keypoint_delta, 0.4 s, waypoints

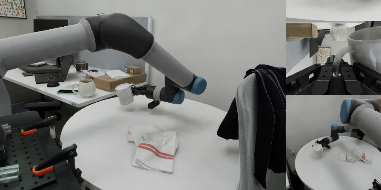R -43 318 1037, -85 5 53, -53 1 -85, 4. Camera 429, 2 32 95, 100 -5 0

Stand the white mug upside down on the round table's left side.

R509511536502521501506521509
